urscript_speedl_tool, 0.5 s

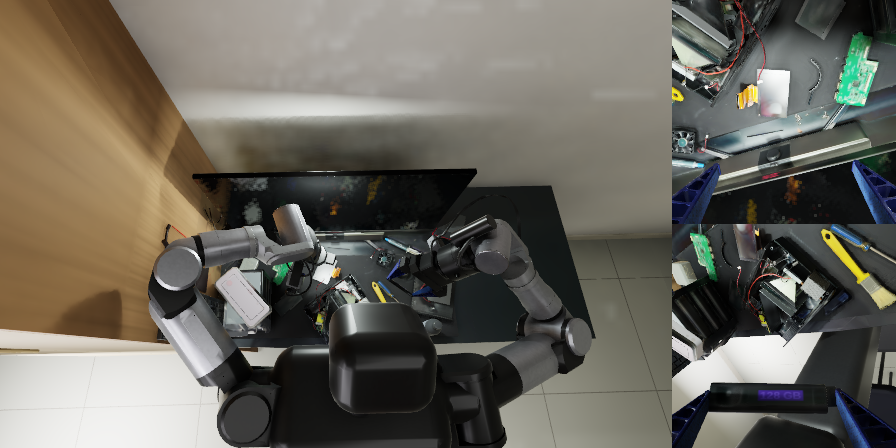R 186 935 189, -56 82 -9, 78 49 -40, 93. L -77 1017 292, 5 100 4, -95 3 30, 103. Camera 1253, 0 93 37, 100 0 0

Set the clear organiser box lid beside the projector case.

speedl(in_tool([0.000, 0.000, 0.000, 0.00, 0.00, 0.00]), a=5) # right
rq_move(128) # right
speedl(in_tool([0.077, 0.059, 0.011, -0.13, 0.12, -0.17]), a=5) # left
rq_move(0) # left
